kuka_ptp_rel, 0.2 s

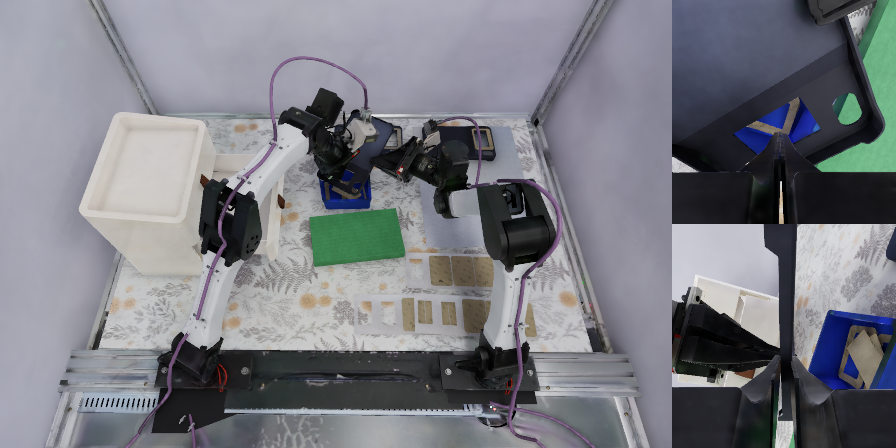R joints 10 120 62 53 -43 64, 474 -77 142, 59 80 -5, 28 -27 -92, 9. L joints -28 135 129 -57 21 30, 452 13 112, 22 -49 -84, -90 -43 2, 0. Camera -182 7 951, 51 2 -86, 1 -100 -1

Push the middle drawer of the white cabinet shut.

R: GRIP(0.0)
L: PTP_REL {A1 -0.58, A2 -2.75, A3 -1.41, A4 -5.68, A5 -3.37, A6 4.53}
L: GRIP(0.1)
